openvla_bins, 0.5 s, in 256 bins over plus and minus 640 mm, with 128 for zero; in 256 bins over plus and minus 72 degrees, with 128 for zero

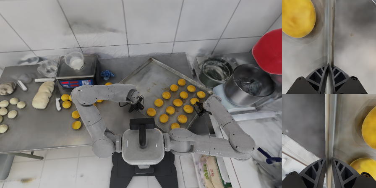R 492 126 1211, 7 28 96, -76 -61 23, 8. L -28 128 1188, 14 52 85, -63 70 -33, 8. Camera 1200, -2 -49 -87

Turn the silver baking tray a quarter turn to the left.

131 124 127 127 126 120 0 131 131 125 127 125 120 0
